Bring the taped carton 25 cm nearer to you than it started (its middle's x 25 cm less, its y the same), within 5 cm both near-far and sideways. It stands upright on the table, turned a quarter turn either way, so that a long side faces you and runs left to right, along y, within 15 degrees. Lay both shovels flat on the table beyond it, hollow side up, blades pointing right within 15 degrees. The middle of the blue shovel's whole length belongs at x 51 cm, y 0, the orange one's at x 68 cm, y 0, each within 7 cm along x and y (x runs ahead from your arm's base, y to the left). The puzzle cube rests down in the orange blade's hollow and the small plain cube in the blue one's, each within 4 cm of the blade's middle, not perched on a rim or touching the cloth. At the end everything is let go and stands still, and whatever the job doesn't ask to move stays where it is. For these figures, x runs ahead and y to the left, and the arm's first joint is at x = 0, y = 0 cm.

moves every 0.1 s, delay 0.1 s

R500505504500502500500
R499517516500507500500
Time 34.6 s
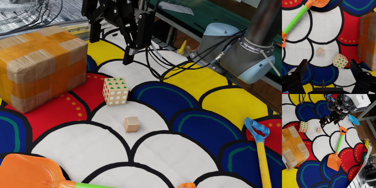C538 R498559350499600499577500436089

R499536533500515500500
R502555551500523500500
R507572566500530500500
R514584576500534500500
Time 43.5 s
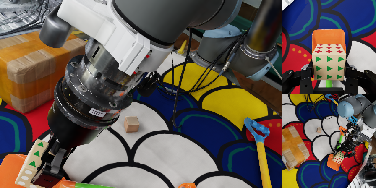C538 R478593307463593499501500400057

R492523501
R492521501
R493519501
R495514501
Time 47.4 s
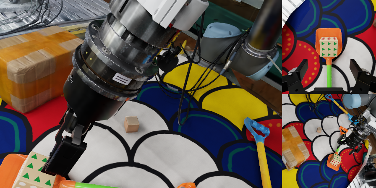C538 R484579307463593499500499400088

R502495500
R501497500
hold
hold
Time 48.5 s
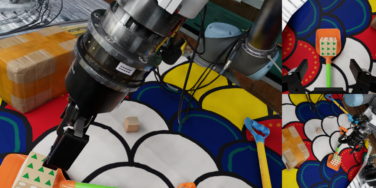C538 R483577308464593500501500400088

R412501575507495484500
R398500596506494481500
R418500580504496484500
R417498592502495483500
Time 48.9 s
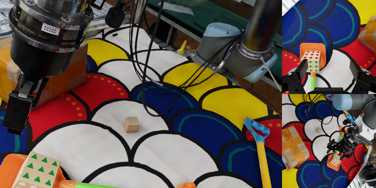C538 R464577324474597504505506400088

R420496602500495483500
R438497583500496486500
R439495591498496486500
R444495591496496487500
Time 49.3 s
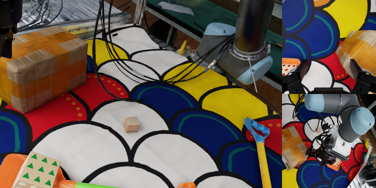C538 R445576345487599505510506401088

R450494588495496488500
R461495573495497490500
R474497551497498493500
R485499530498499496500
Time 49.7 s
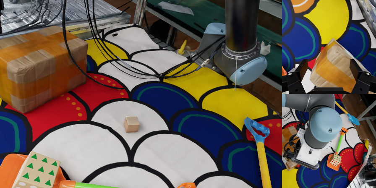C538 R433574365497600501513502401088

R492500516
R496501508
R498501504
R499501502
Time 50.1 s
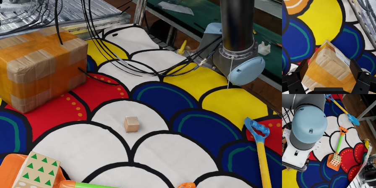C538 R430574371499600500514500401088

hold
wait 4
R501506499
R501512499
R501518499
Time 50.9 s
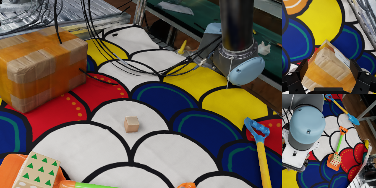C538 R430574371500600500514500401088

R501522500
R501523500
R501524500
R501524500
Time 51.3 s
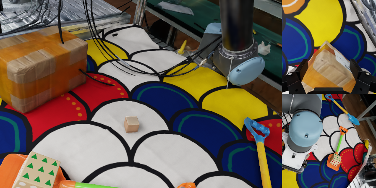C538 R430579371500600500514500401088

R500520500
R505517500
R510515501
R514514501
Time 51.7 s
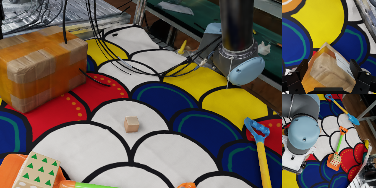C538 R430584371500600500514500401088

R518510500500497500500
R521506498500494500500
R523503497500492500500
R525501496500490500500
